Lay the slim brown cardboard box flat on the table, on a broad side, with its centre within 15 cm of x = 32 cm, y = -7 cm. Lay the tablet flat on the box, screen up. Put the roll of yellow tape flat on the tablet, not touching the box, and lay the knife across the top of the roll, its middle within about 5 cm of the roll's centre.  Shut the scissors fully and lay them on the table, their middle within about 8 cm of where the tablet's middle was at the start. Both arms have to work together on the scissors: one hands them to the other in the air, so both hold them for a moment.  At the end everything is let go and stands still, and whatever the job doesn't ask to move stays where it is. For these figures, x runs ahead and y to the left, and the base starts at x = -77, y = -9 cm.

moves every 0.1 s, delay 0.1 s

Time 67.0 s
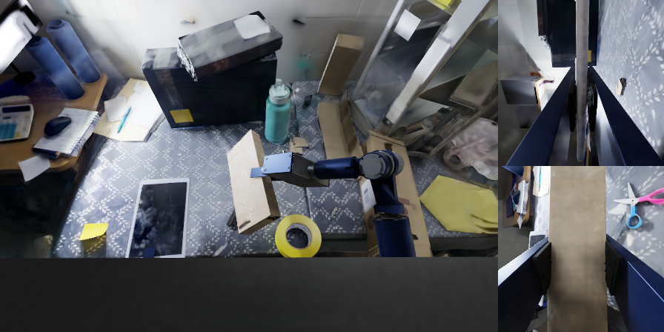C558 R505647336434568533574566512035e578630253 L434663289506502600500600498007e376619198 E500557

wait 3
B500505500
B500510500
B500514500
B500518500
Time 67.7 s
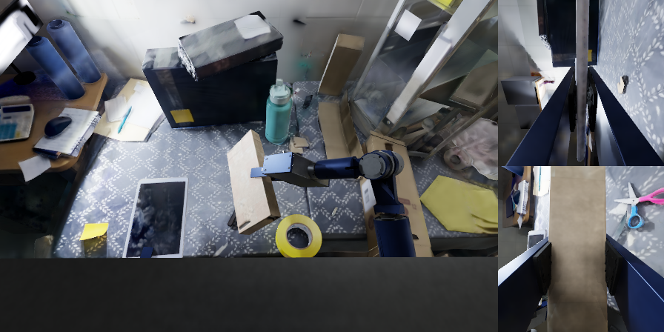C558 R505647336434568533574566512035e578630253 L433663289506502600500600498007e373618199 E500557

B500518500
B500519500
B500518500
B500518500
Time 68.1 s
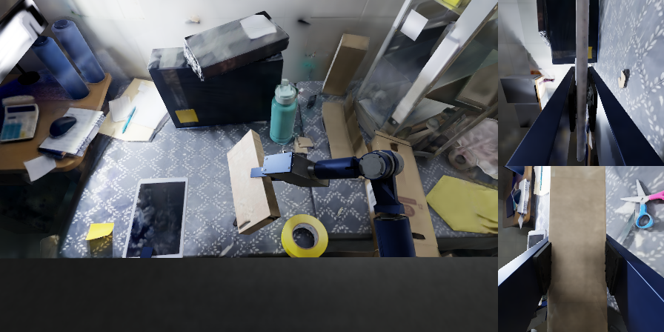C557 R509647338434568534574566511035e582631255 L437663291507502600500600498007e377618201 E500557

B500518500
B501518500
B501519500
B501519500
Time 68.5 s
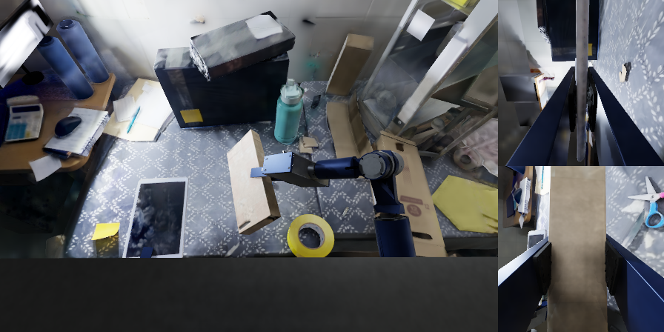C557 R504646335434568533574566512035e578630252 L433662287506502600500600498007e374618197 E500557

B501519500
B501518500
B501518500
B501518500
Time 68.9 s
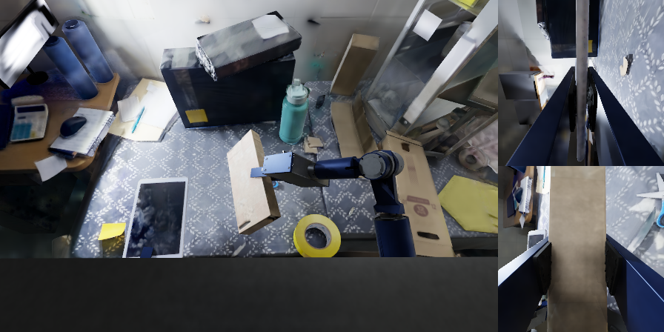C557 R507646334434568534574566511035e579630250 L435662287507502600500600498007e374617197 E500557

B501518500
B501518500
B500518500
B500518500
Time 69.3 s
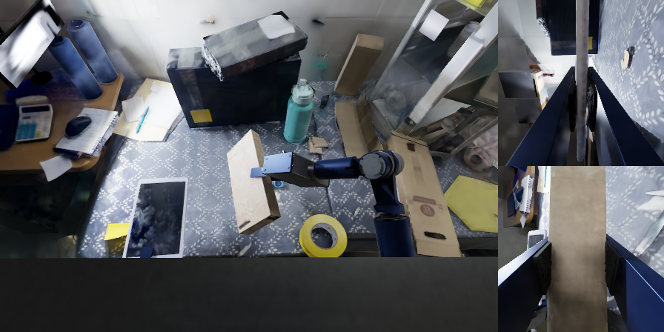C558 R504646335434568533574566512035e577630251 L433662287506502600500600498007e373617197 E500557

B501519500
B501519500
B501519500
B501514500
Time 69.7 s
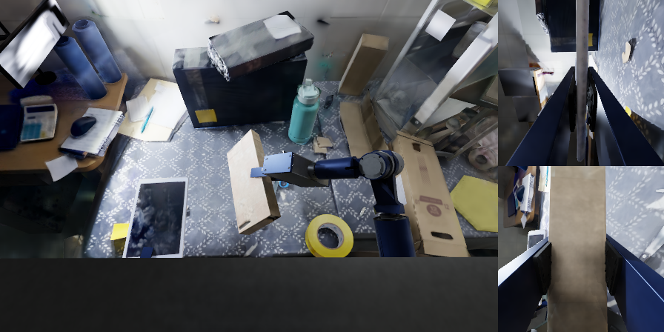C558 R504645336435568534574566511035e576629252 L432661290508502600500600498007e371617200 E500557

B501509500
hold
hold
hold
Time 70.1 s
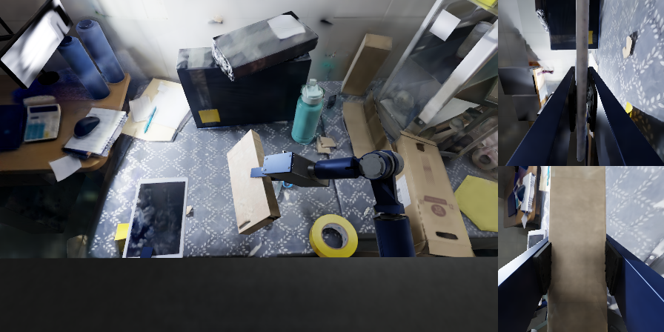C558 R505647336434568533574566512035e579631253 L434663288506502600500600498007e375619197 E500557

hold
R496505501500501501490
R492509501499501502490
R491510501499500502490
R490511500500500502490
R494506500
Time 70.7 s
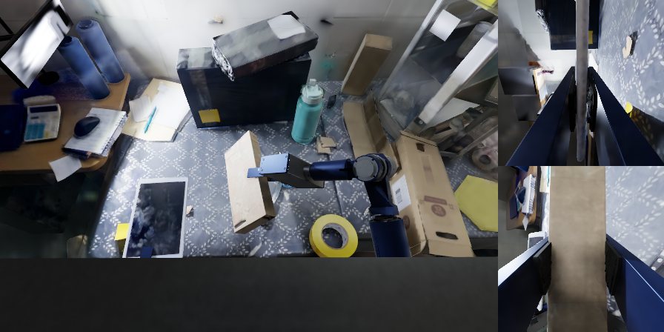C558 R503650337433566533572568511035e578631252 L434663288506502600500600498007e375619197 E500557

R494506500500500502490
R491509501500500502490
R490510501499501502490
R491510500499501503490
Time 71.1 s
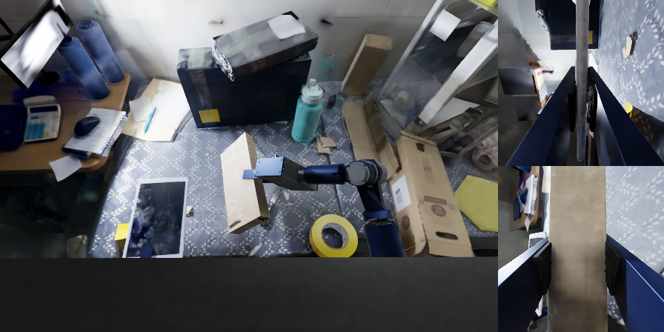C558 R499653337431564534570570510035e577631250 L434663288506502600500600498007e375619197 E500557

R494506500
R494506500
R492509500500500502490
R491511501500500503490
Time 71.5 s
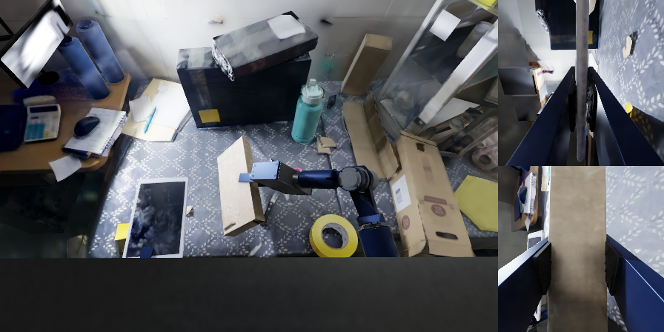C558 R496657337429562534568572509035e575631248 L434663288506502600500600498007e375619197 E500557

R491511501499501503490
R491511500499501503490
R490510500500500503490
R491510500500500503490
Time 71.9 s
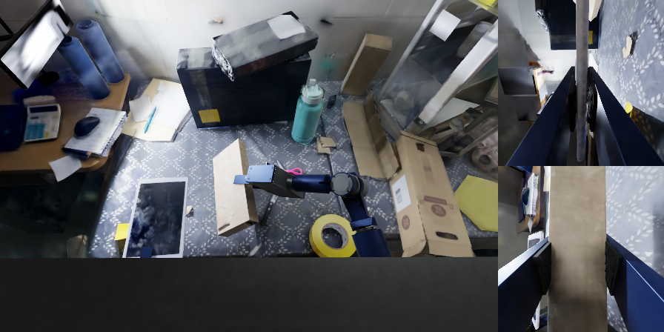C558 R492661338427559534565575509035e574631246 L434663288506502600500600498007e375619197 E500557

R491510500499501503490
R491511500499501503490
R491511501500500503490
R491511501500500503490
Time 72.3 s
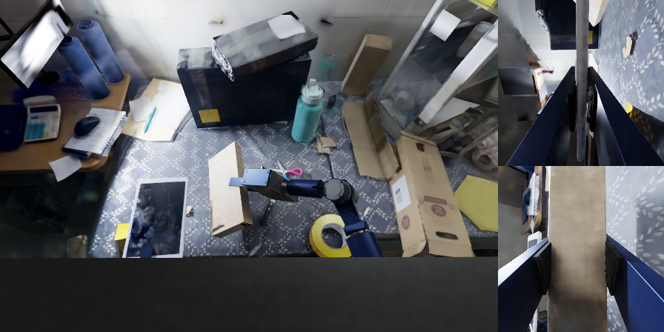C558 R488666338425556534562578508035e573631245 L434663288506502600500600498007e375619197 E500557

R491510500499501504490
R492509500499501503490
R493509500500501503490
R494509500500501503490
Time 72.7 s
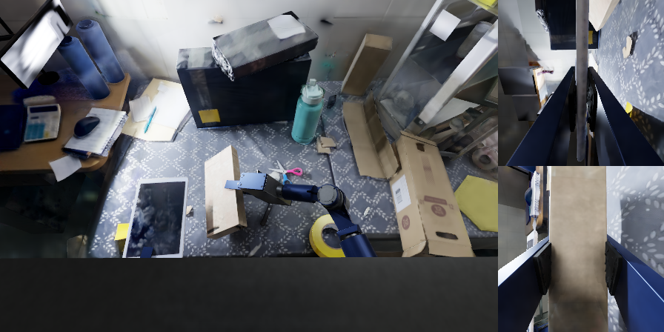C558 R485670338422553535558581507035e572631245 L434663288506502600500600498007e375619197 E500557

R495508500499500503490
R495507500499500503490
R496507500
R496505500500501502490
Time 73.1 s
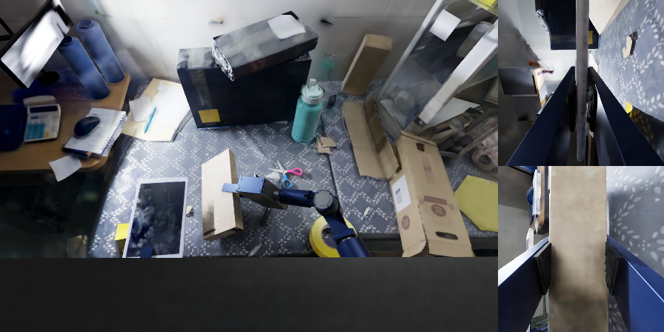C558 R482674337420550534554584506035e571631244 L434663288506502600500600498007e375619197 E500557

R496505500500501503490
R496505500
R498503500
R499503500500500501490
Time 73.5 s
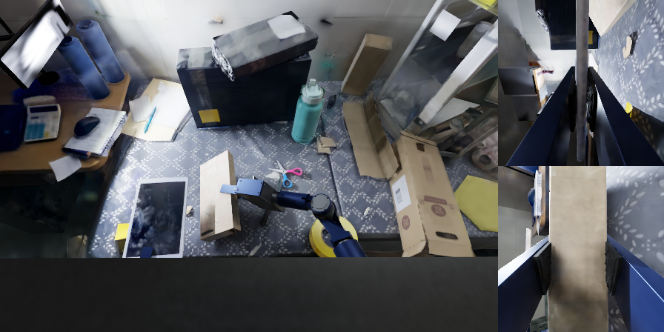C558 R481675337419548535552585505035e571630244 L434663288506502600500600498007e375619197 E500557

R498504500500500502490
R498504500499500502490
R498503500499500502490
R498503500500500502490
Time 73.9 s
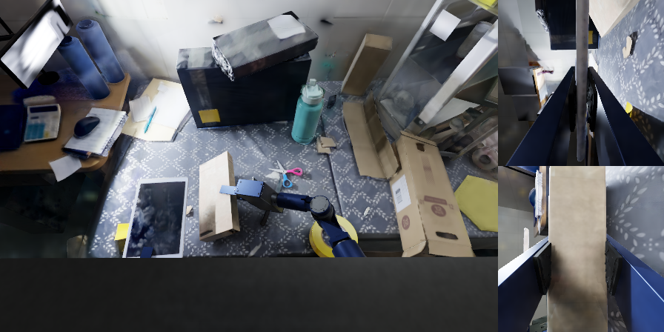C558 R480677337418546534550586504035e571630244 L434663288506502600500600498007e375619197 E500557

R498504500500501502490
R498504500
R497504500500500502490
R497504500
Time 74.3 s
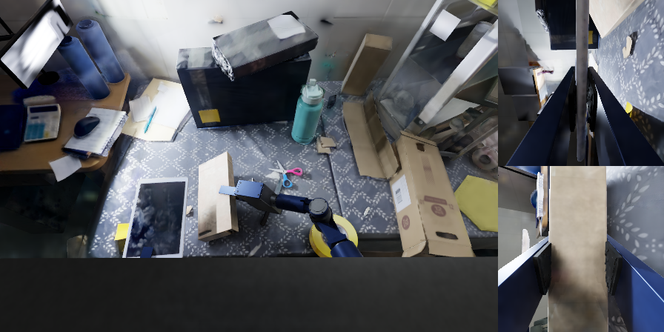C558 R479678337417543535548588504035e570630245 L434663288506502600500600498007e375619197 E500557

R498504500499501502490
R499503500
hold
hold
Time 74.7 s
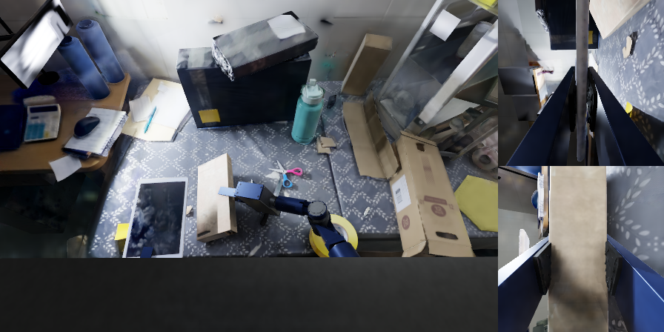C558 R478680337416542535546589503035e569630245 L434663288506502600500600498007e375619197 E500557

hold
hold
R500500500500500501540
R499500500500500501540
R500500500500500500539
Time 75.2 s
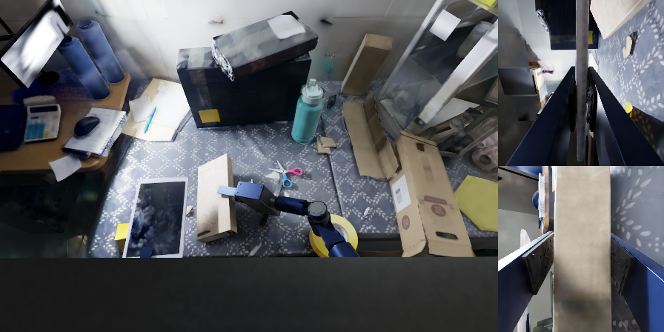C558 R478679337416541536545589503060e569630245 L434663288506502600500600498007e375619197 E500557

R500500500500499500512
hold
hold
hold
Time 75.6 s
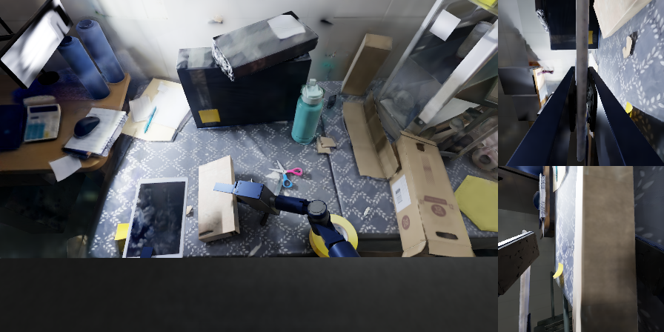C558 R478679338416541536545589503085e569630245 L434663288506502600500600498007e375619197 E500557

hold
R505500497
R511500495
R513501494
